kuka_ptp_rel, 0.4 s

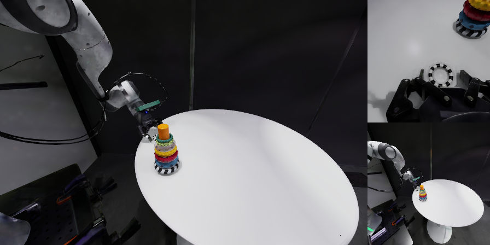R joints 14 41 14 -106 -59 113 -32, 562 117 11, 13 -69 -71, -98 -18 0, 88. Camera 255 -416 428, 60 64 -48, 72 -69 -2

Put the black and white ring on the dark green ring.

PTP_REL {A1 0.21, A2 0.02, A3 -0.19, A4 0.07, A5 0.12, A6 0.06, A7 -0.04}
GRIP(87.9)
